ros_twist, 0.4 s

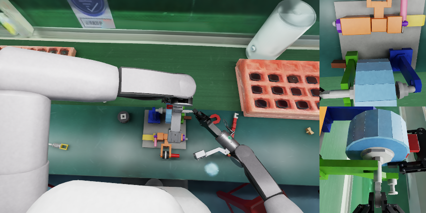R 369 -179 138, 72 70 1, 0 -1 100, 10. L 399 -77 176, 27 1 -96, 2 100 2, 52. Camera 142 -32 841, 33 1 -94, 4 -100 0

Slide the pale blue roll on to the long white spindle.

right_twist: {linear: {x: 0.001, y: 0.000, z: -0.015}, angular: {x: 0.00, y: 0.00, z: 0.00}}
right_gripper: {position: 0.000}
left_twist: {linear: {x: 0.000, y: -0.001, z: -0.016}, angular: {x: 0.01, y: 0.00, z: -0.01}}
left_gripper: {position: 0.036}
